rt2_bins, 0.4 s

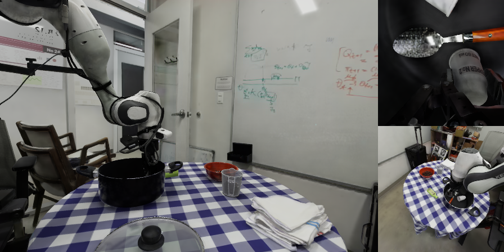R 586 157 49, 0 0 -100, -1 100 0, 40. Camera 360 -541 338, 50 86 -10, 87 -50 3

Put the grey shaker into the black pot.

0 128 128 128 128 128 128 255
